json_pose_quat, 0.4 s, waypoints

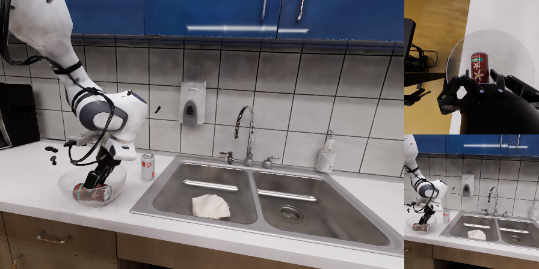R 524 64 48, -6 43 -90, 99 13 0, 66. Camera 27 -340 384, 97 11 -23, 13 -99 6
{"arm": {"position": [0.524, 0.064, 0.048], "rotation": [0.170, -0.642, -0.733, -0.146], "gripper": 0.066}}

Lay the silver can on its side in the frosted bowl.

{"arm": {"position": [0.563, 0.003, 0.122], "rotation": [0.219, -0.666, -0.669, -0.247], "gripper": 0.067}}
